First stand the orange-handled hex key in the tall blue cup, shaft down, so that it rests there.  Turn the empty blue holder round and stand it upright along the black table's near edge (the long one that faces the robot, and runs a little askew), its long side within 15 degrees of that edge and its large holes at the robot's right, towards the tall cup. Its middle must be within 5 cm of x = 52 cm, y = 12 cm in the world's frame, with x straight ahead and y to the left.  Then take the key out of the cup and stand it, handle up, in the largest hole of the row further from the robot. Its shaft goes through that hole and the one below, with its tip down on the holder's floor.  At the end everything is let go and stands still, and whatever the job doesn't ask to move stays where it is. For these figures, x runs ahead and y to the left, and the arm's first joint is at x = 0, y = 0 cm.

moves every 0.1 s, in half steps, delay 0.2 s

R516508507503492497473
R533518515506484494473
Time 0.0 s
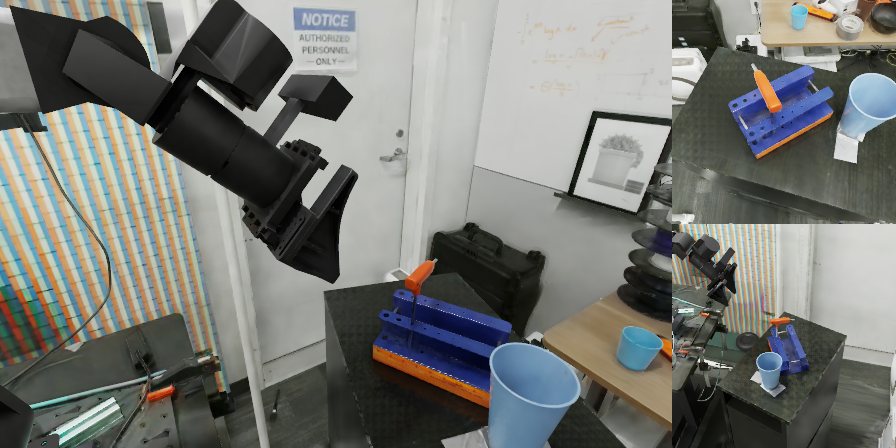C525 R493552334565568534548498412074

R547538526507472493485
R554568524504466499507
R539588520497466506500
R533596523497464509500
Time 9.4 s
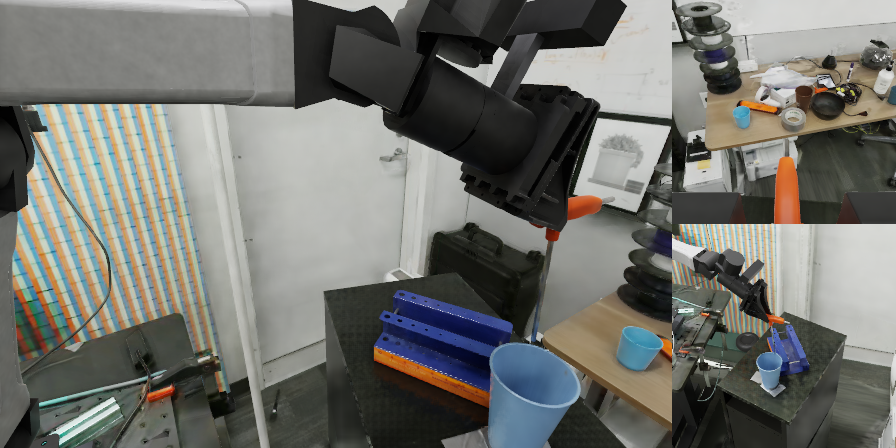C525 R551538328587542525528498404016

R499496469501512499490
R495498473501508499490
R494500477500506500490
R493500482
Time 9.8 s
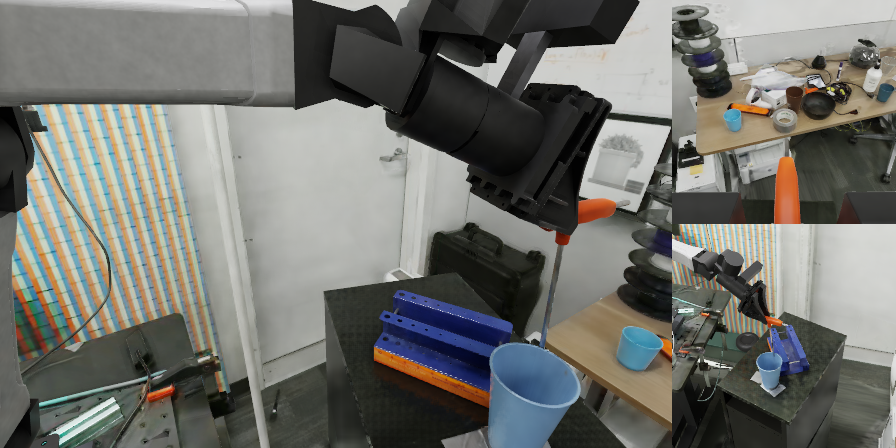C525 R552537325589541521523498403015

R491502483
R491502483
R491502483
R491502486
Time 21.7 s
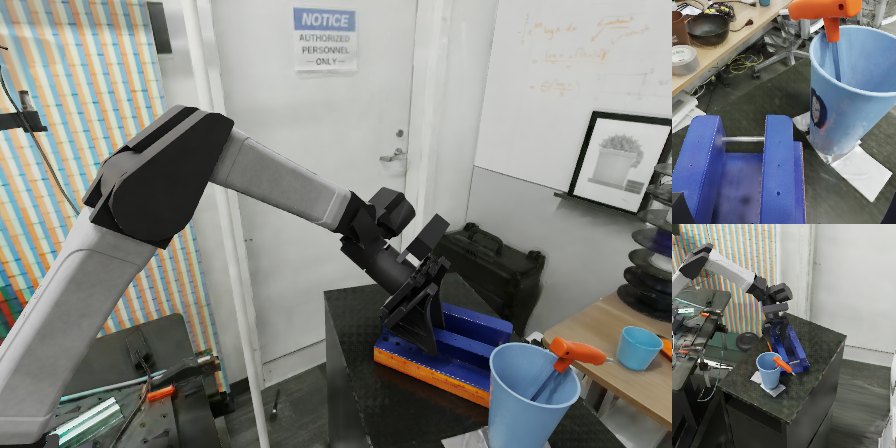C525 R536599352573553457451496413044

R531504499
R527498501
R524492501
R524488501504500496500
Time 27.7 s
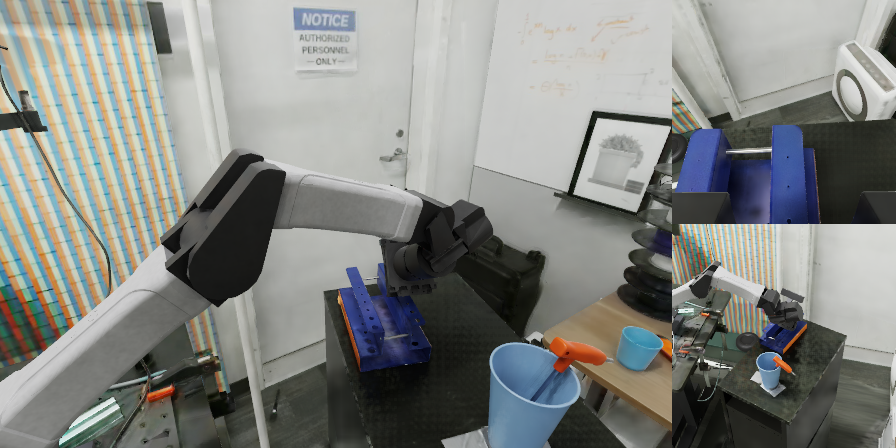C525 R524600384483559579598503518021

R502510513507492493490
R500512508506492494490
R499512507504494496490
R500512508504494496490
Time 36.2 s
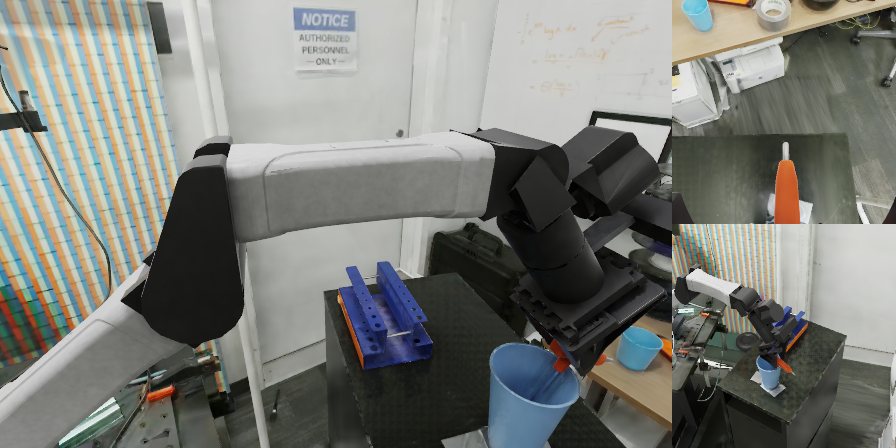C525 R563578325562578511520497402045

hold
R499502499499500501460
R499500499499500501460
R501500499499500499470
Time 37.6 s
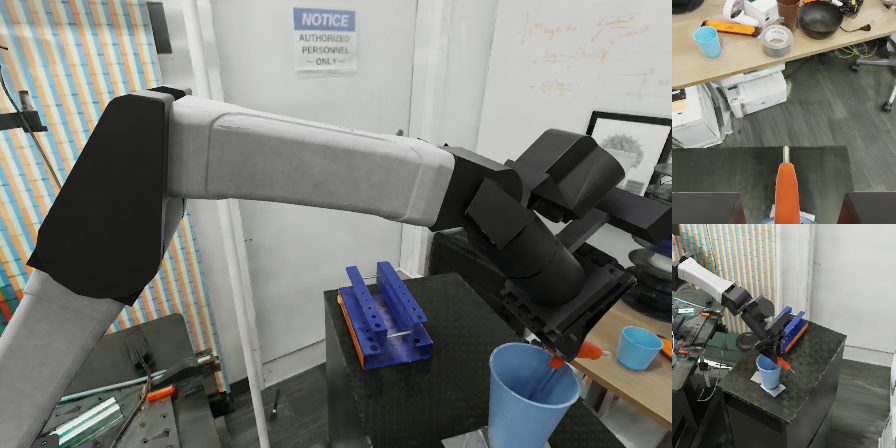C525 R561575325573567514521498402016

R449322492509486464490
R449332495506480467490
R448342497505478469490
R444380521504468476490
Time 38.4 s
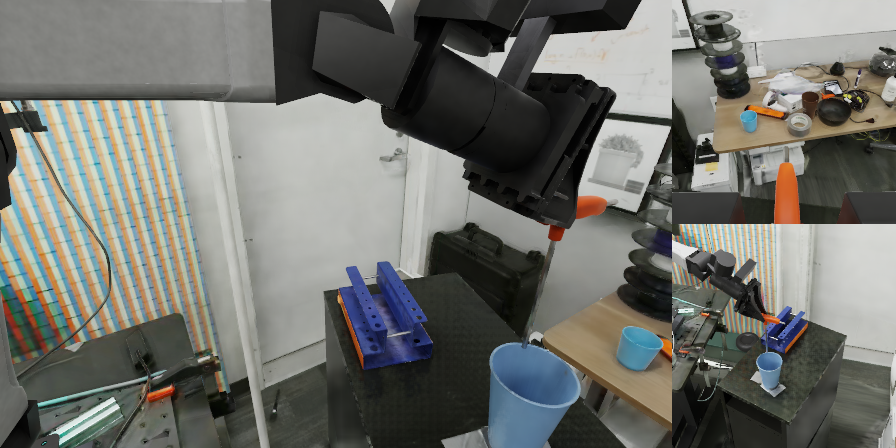C525 R550535325586539533536500407016

R445514592496440499490
R444518602496438499490
R444526604496436499490
R448540600496442501490
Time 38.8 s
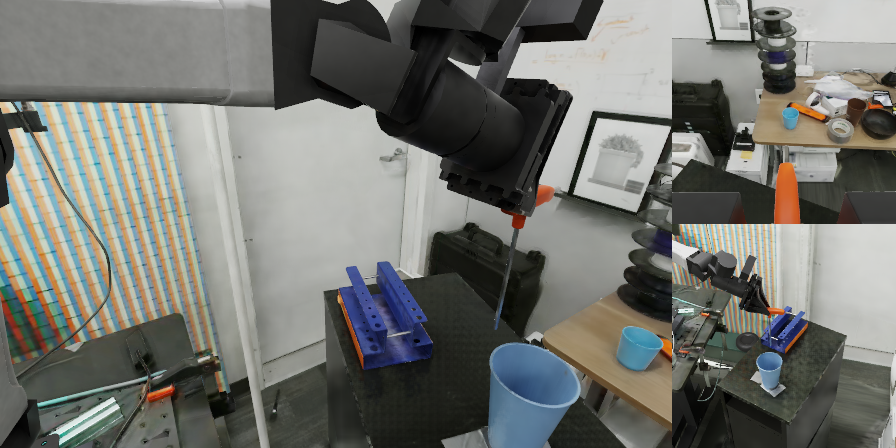C525 R545536335575539554558499419016

R451552594496448504490
R458544576497460503490
R460544564497472503490
R463542553499482501490
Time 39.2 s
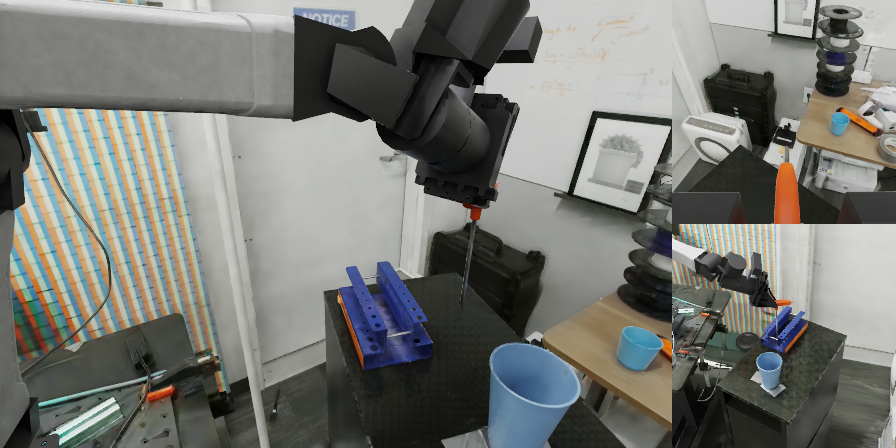C525 R539541348559539571577499436016

R467540549497488500490
R470530535497492503490
R474518527
R479512522
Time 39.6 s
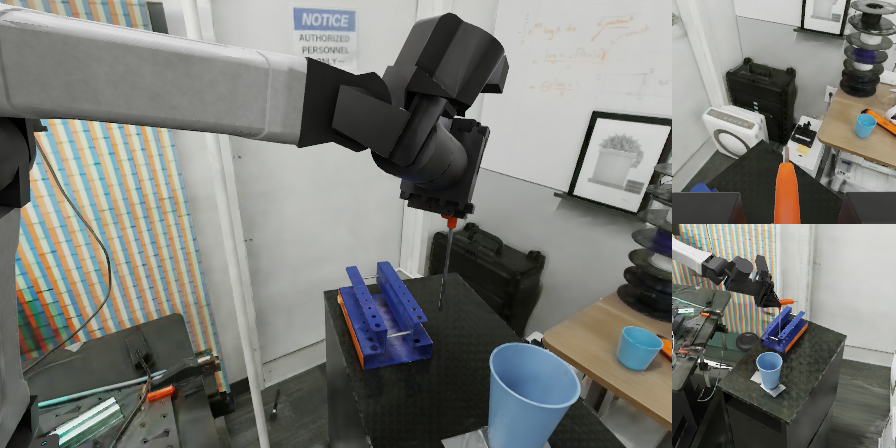C525 R535547355552540575582500443016

R479512522
R476510522
R476504522
R476504519
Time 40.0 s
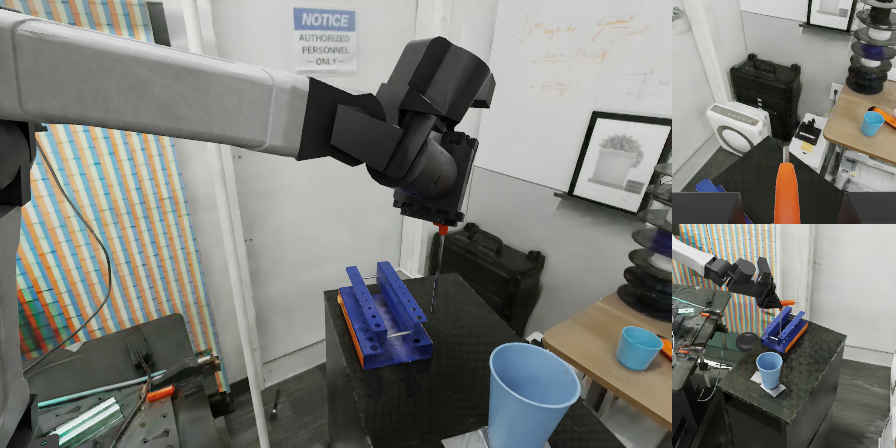C525 R534551358551541576583499444016

R476502519
R479498516
R480490512
R482488510
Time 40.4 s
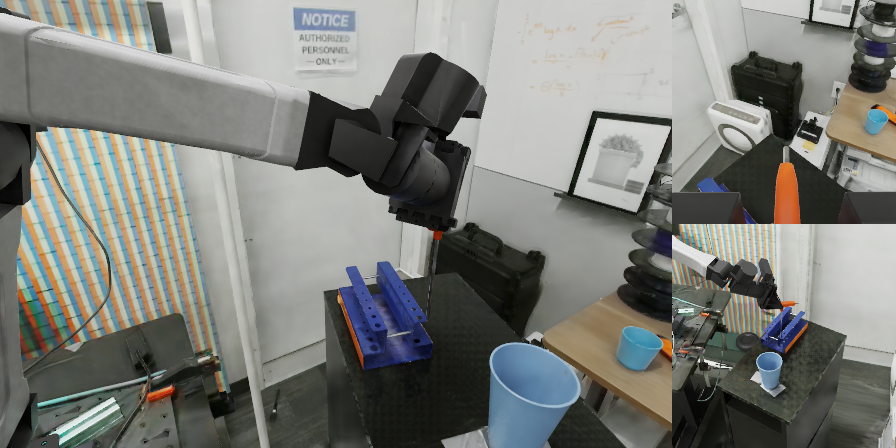C525 R533553360551542576583499445016

R483486509
R483486509
R482486507
R482486507
R485484507
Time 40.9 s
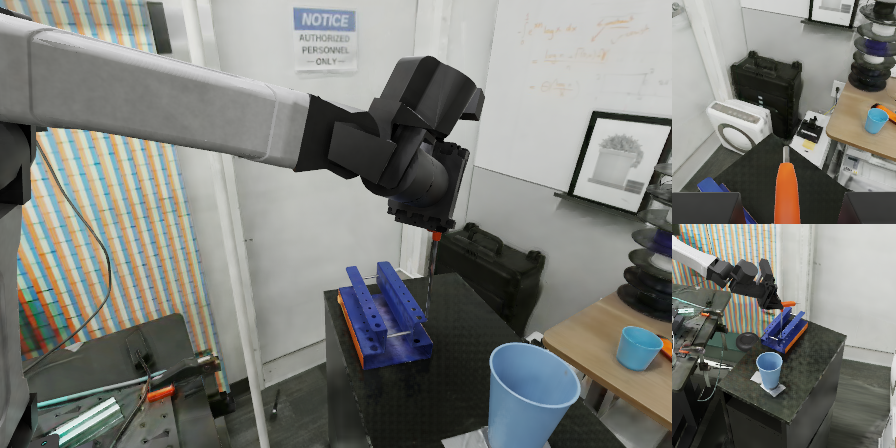C525 R533554360551542575583499444016

R490478504
R494480500
R499490499
hold
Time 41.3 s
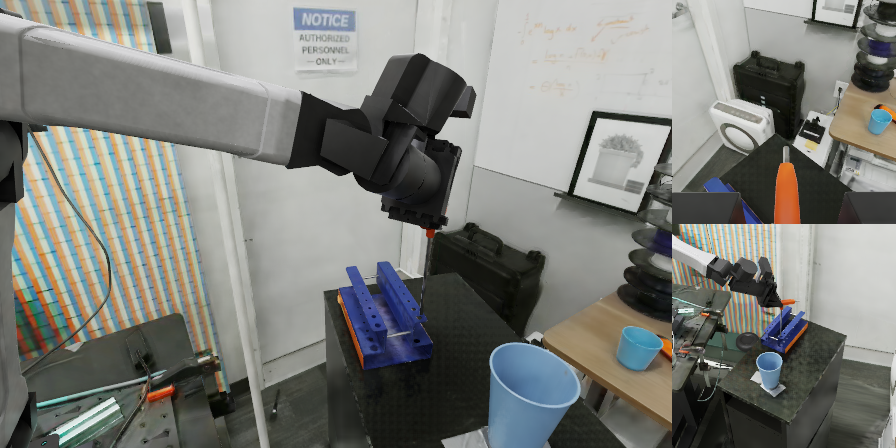C525 R531553361551541576583499445016

R500506500
R500506500
R500506500
R500504500
R500504500
R500504500
R500504500
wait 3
R499506501
R499508504
R497512506
R497514509
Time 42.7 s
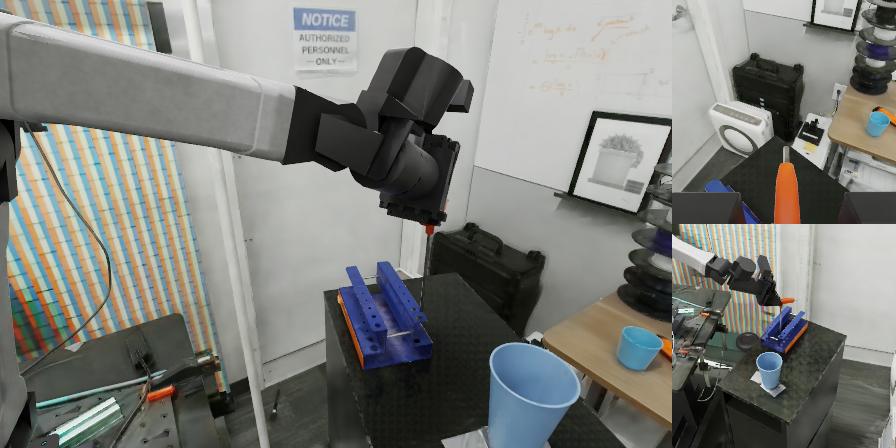C525 R530552361551541576583499445016

R497518509
R497518506
R500516503
R501518501
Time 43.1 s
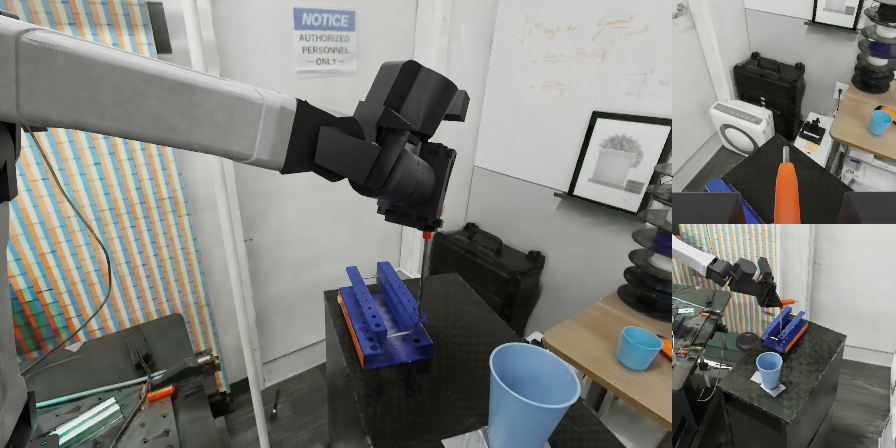C525 R530555362551541576583499445016

R501512501
R501514501
R501518501
R501516501
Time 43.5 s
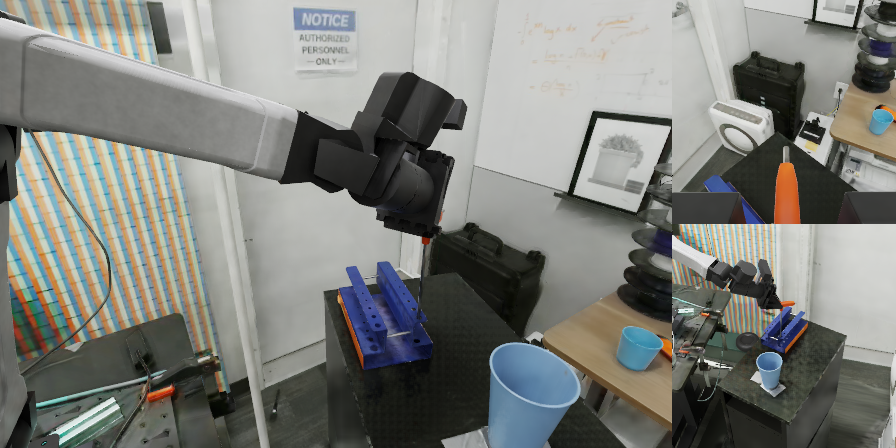C525 R530557362551541576583499445016

R501512501
R501508501
R501508501
R501508501
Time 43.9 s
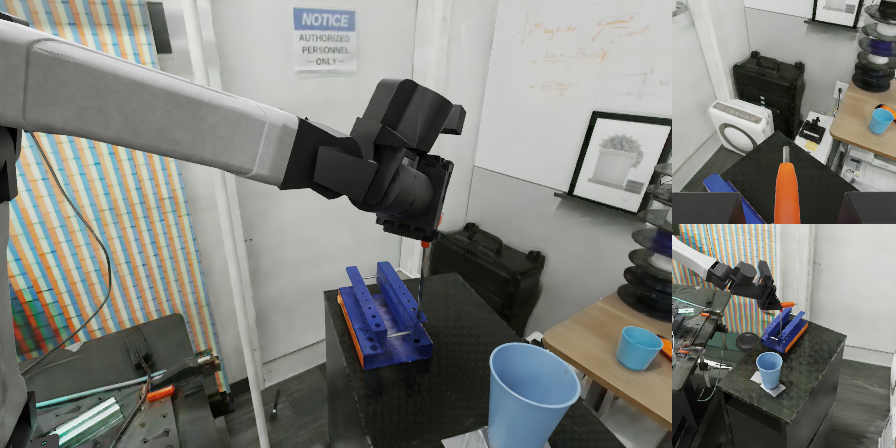C525 R530558362551541576583499445016

R501506501
R501506501
R501506501
R501506501
R501506501
R501506501
R501506501
R500504500
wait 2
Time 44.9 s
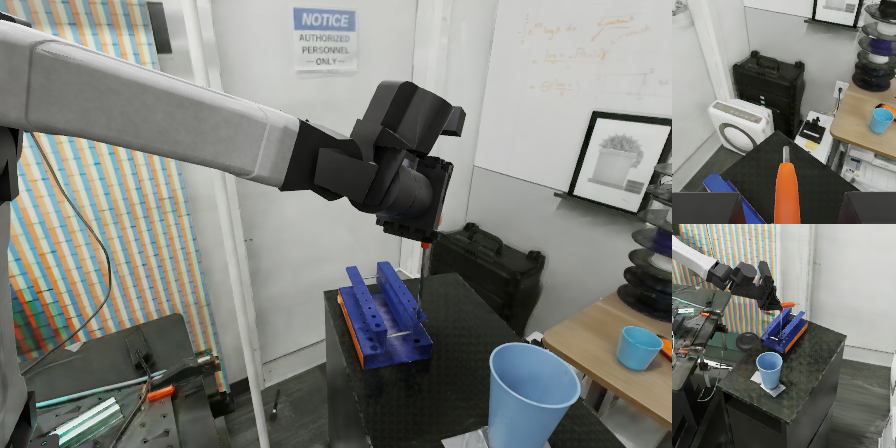C525 R530558362551541576583499445015

R500504500
R500508497
R499516496501500499490
R496522496
R494520494
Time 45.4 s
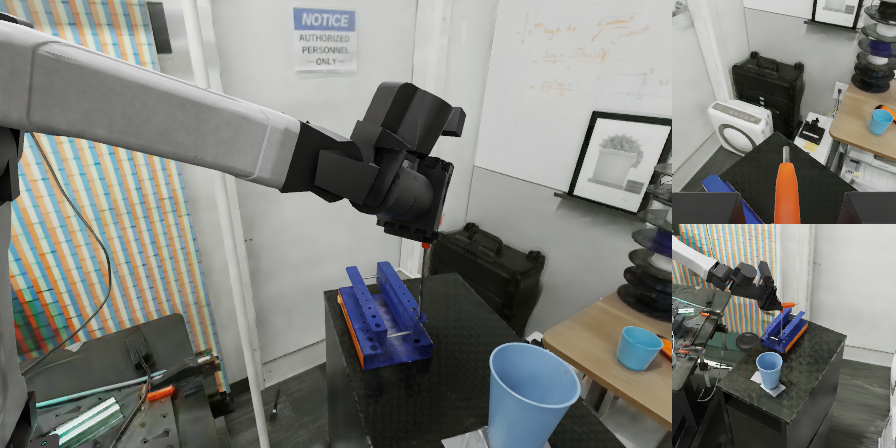C525 R530559363551540576583498445015

R497514494501498501490
R498512493
R497512494
R494518494503498503490
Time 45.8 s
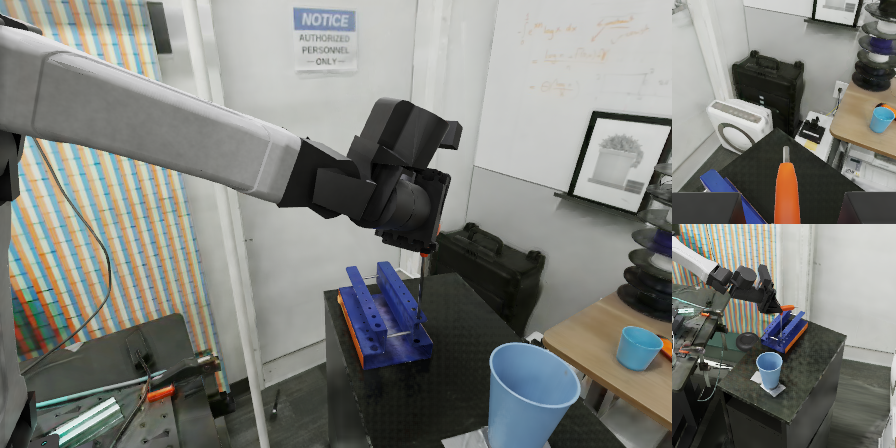C525 R530562362552540576583498445015

R494516494
R494516494
R494518494
R494518494504498501490
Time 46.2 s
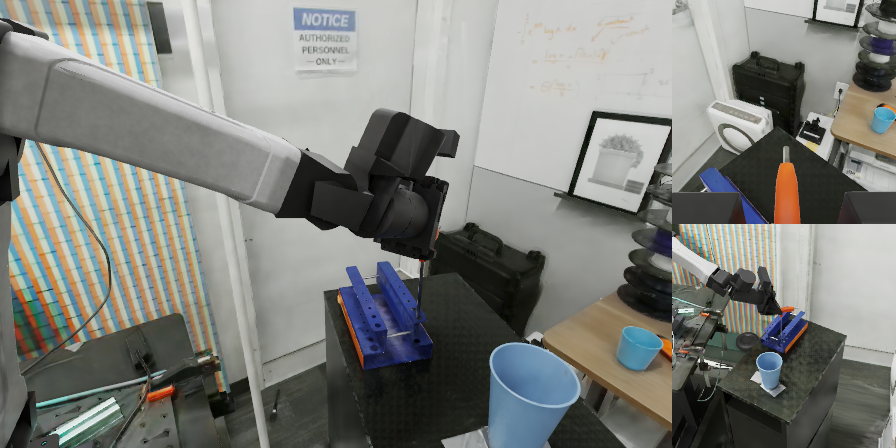C525 R529564362551539576583498445015

R496518493
R496520493
R496518493
R496516493
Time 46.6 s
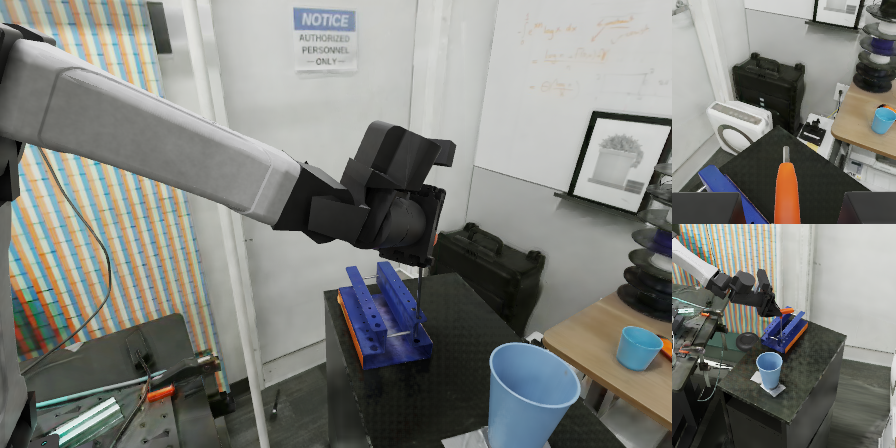C525 R529566362552538577583498445015

R496518493
R496520493
R496518493
R497520494
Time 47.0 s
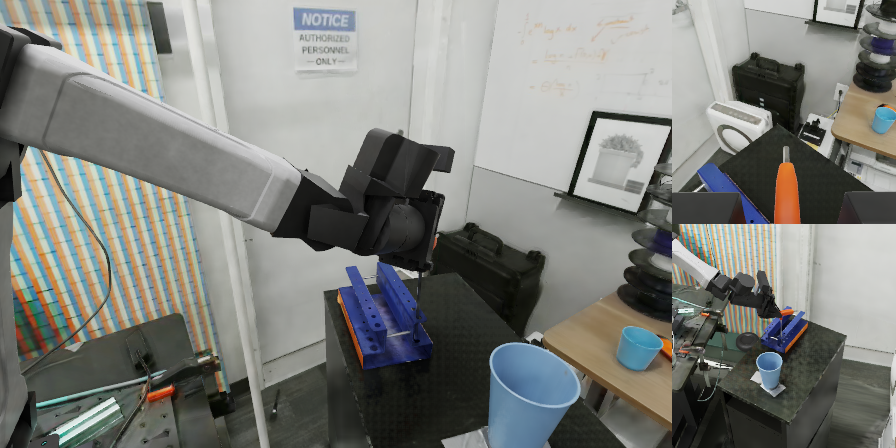C525 R529568362552537577583498445015

R497520494
R498520493
R500522494
R500520494
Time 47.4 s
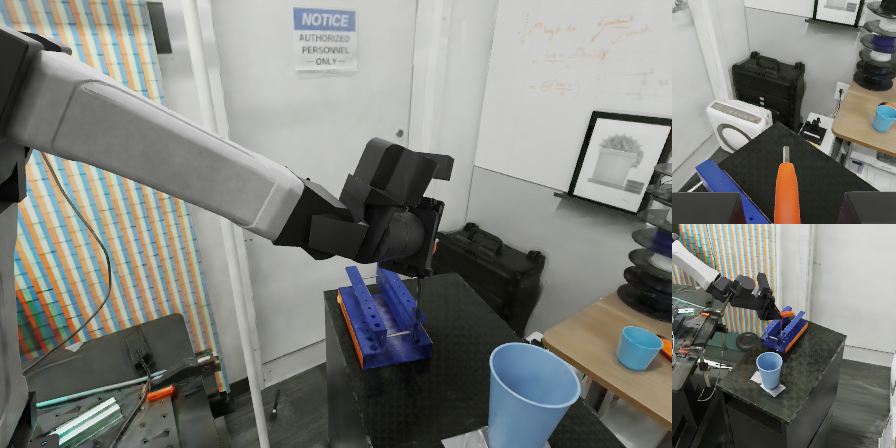C525 R529570362552538577583498445015

R500520494
R500520494
R500518494
R500518494
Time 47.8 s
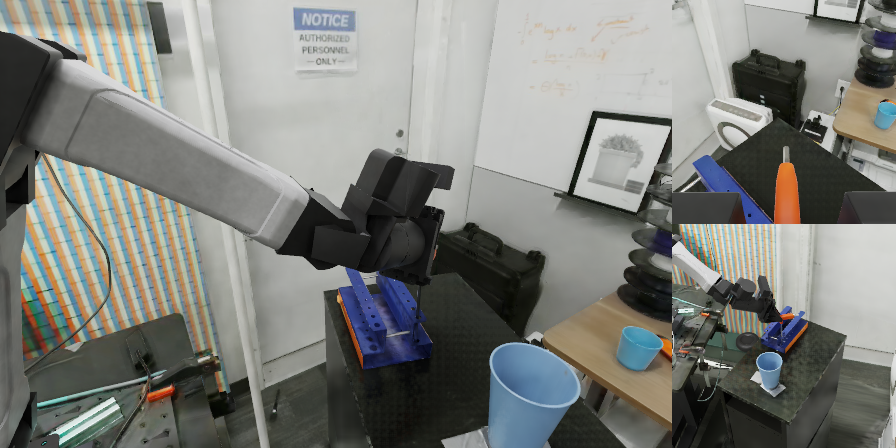C525 R529573363552538577583498445015

R498512493
R498506493
R498502493
R500502494
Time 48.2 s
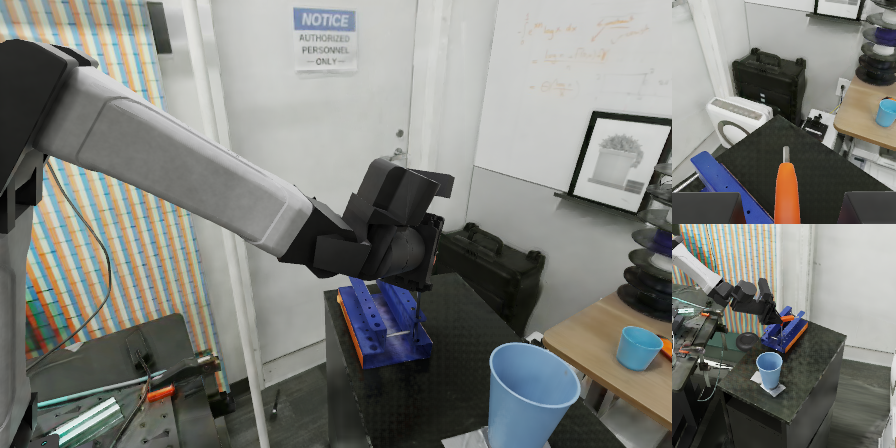C525 R529576363551538577583499445015

R498502493
R498502493
R500502494
hold
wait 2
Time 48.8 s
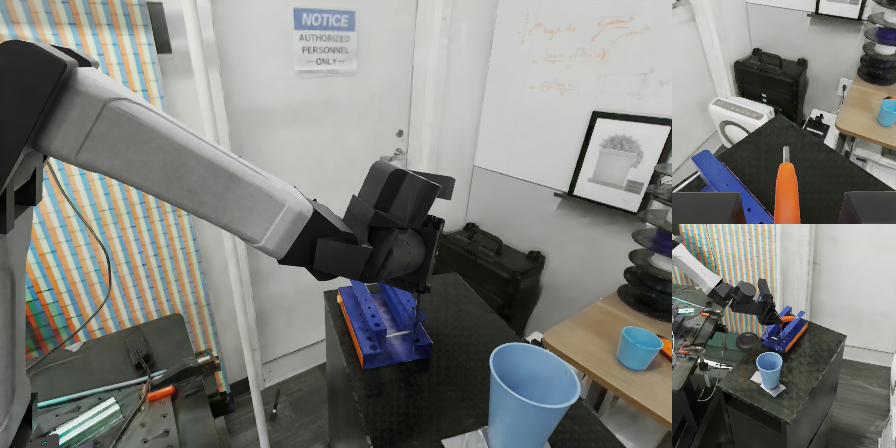C525 R529576362551538577584499445015

hold
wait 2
R500500500500500500538
R500500500500500500538
R500500500500500500533
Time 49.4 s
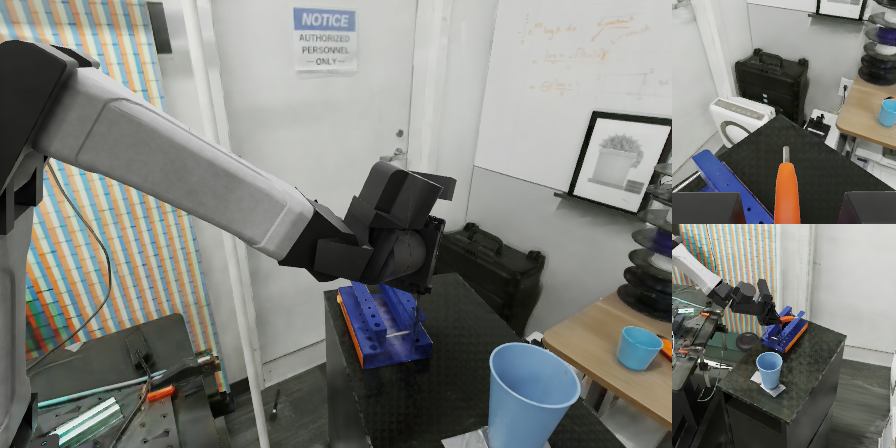C525 R529576362550538578584500446017

R500500500500502500511
hold
hold
hold
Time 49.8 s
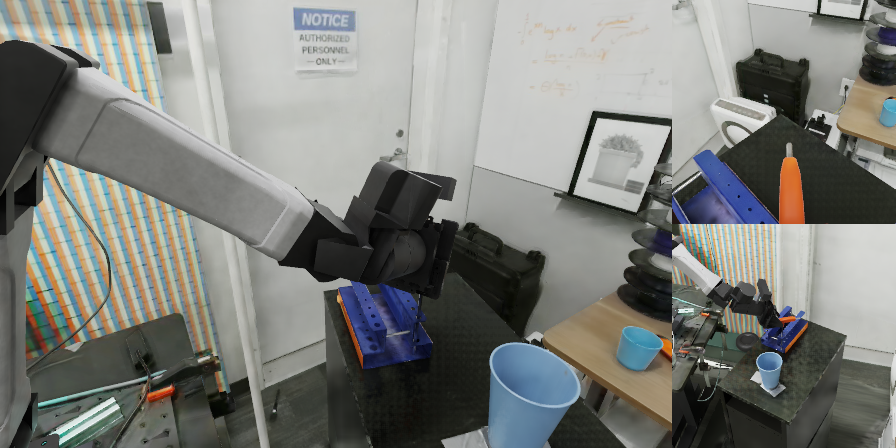C525 R529576362550538578584500446052

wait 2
R493488485
R482476472
R471454450
R461422434501498493500
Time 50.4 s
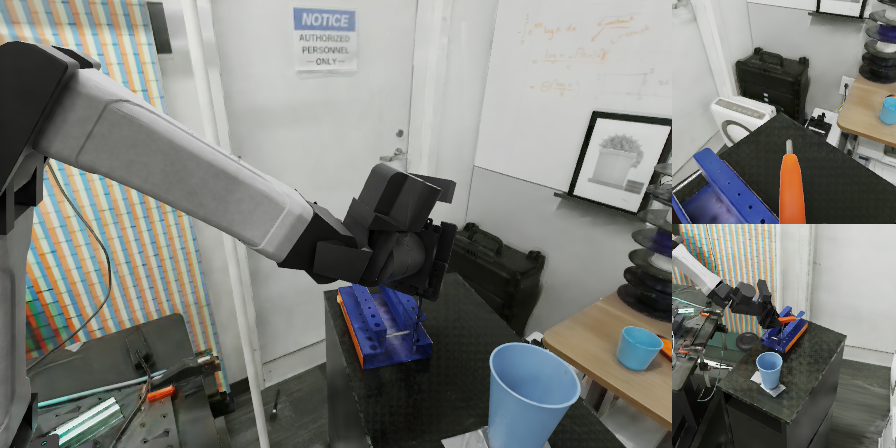C525 R528577361550539577584501445052

R458396429504496487500
R455392432504494484500
R465422458503492486500
R480452483503492489500
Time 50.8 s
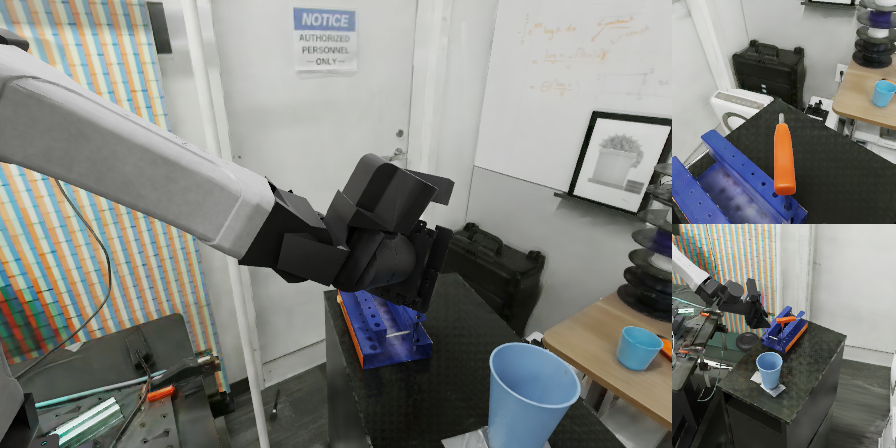C525 R522571350551541575582504442052

R486476500501492493500
R489484500499494496500
R490482499500494494500
R492480500500494494500
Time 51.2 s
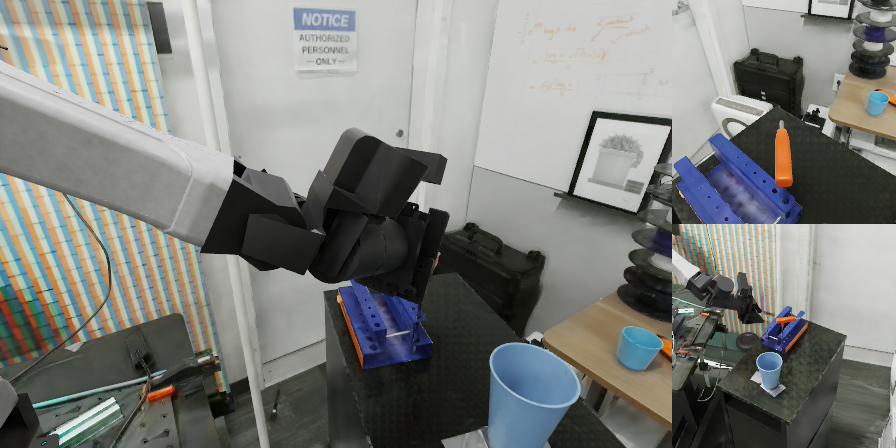C525 R520565346552539576582502443052

R494478500501496493500
R497480500500498494500
R499488499
R501496499
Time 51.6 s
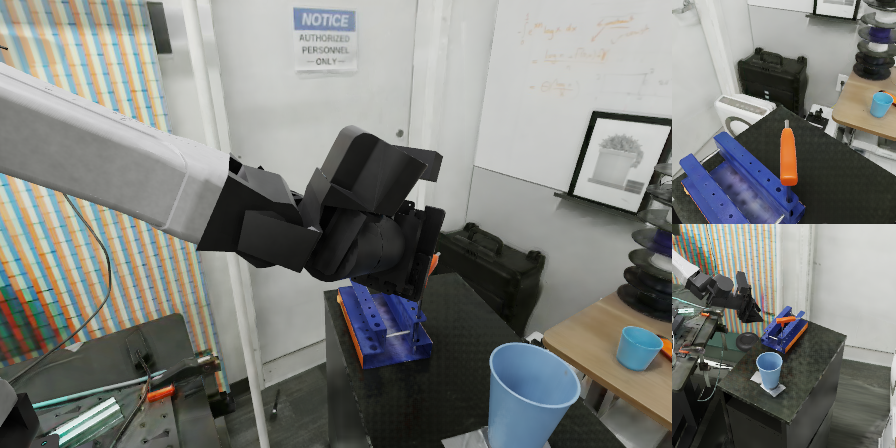C525 R519564346550539577584501445052

hold
hold
hold
hold
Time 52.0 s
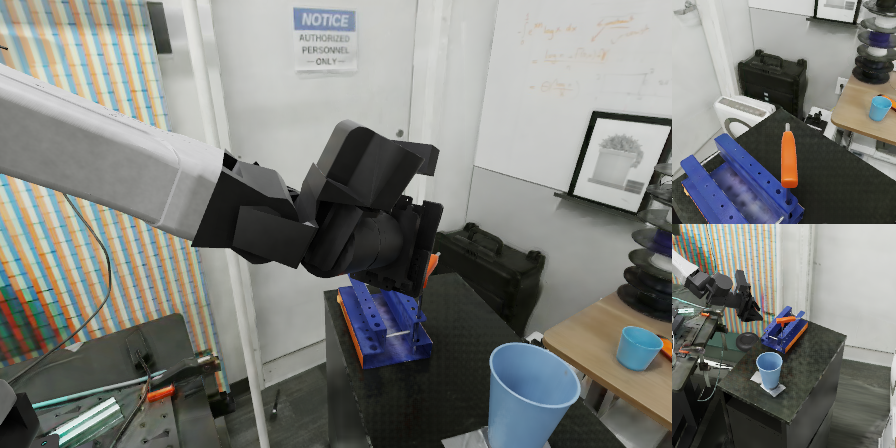C525 R519563346550538578584500446052

hold
hold
hold
hold
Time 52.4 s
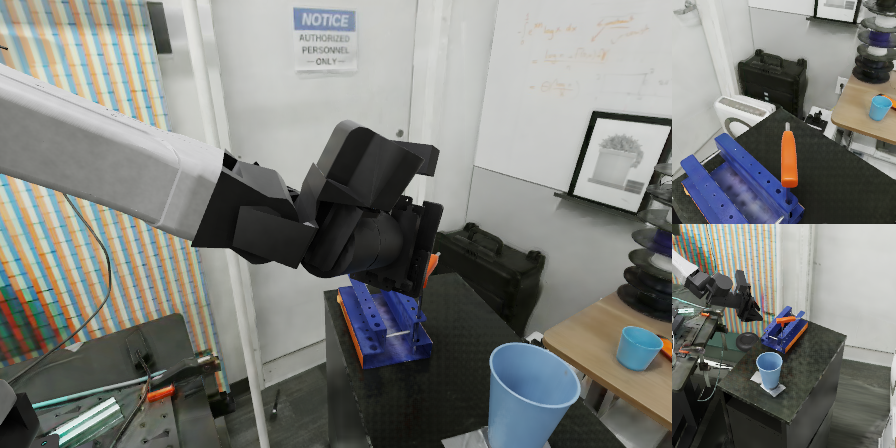C525 R519563346550538577584500445052

hold
hold
hold
hold
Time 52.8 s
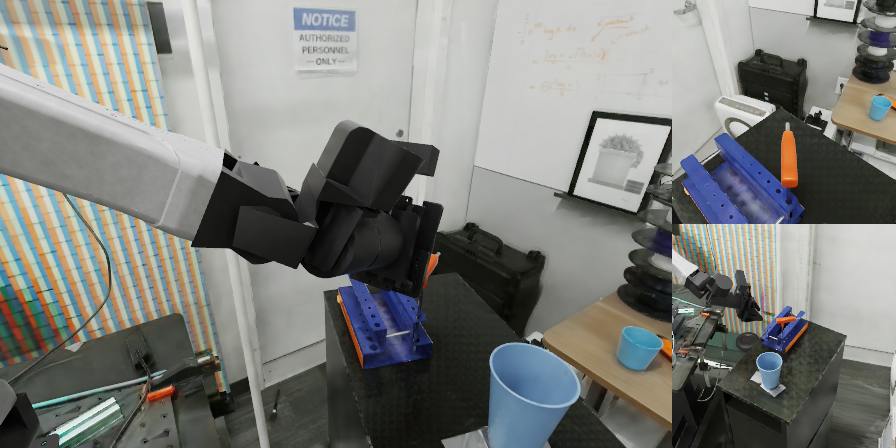C525 R519563346550538577584500445052

done
